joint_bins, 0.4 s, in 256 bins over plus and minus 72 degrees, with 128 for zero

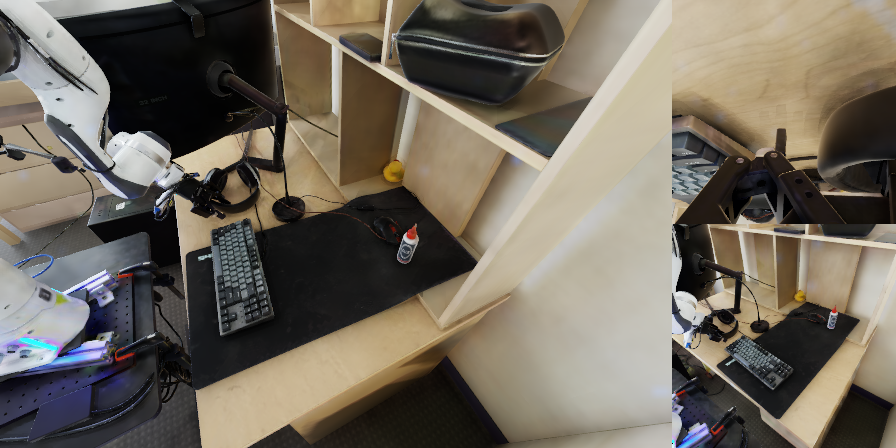R joints 6 28 30 -138 -99 132 148, 452 224 21, 57 -30 -77, 47 88 1, 60. Camera 483 -543 672, 32 60 -74, 88 -47 0

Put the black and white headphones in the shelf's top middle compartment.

128 128 128 128 128 128 128 173
